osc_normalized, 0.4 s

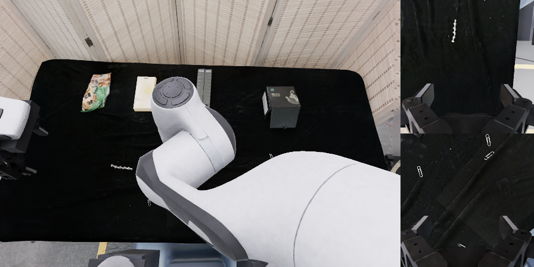R 345 51 191, 0 -1 -100, -70 -71 1, 85. L 303 383 321, 1 -2 -100, -100 0 -1, 85. Camera 129 7 842, 40 0 -91, 2 -100 1

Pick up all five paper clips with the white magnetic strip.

[0.010, 0.278, -0.126, 0.004, 0.006, 0.187, -1.00, 0.000, 0.000, 0.000, 0.000, 0.000, 0.000, -1.00]
